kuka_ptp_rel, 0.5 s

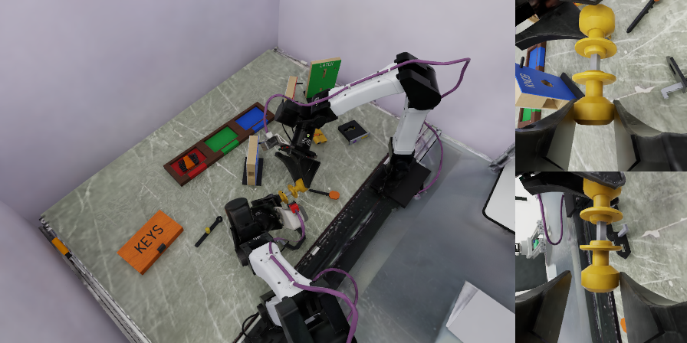R joints 34 99 60 -28 -63 -2, 179 -1 127, -34 85 -41, 59 -15 -79, 56. L joints -21 62 20 1 58 75, 198 91 109, 8 -94 -33, -79 15 -60, 40. Camera -47 446 939, 36 -41 -84, -75 -67 0

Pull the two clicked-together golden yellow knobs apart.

R: PTP_REL {A1 0.34, A2 -0.15, A3 -0.59, A4 1.25, A5 0.03, A6 0.44}
R: GRIP(55.3)
L: PTP_REL {A1 0.00, A2 0.00, A3 0.00, A4 -0.06, A5 -0.01, A6 0.00}
L: GRIP(0.0)
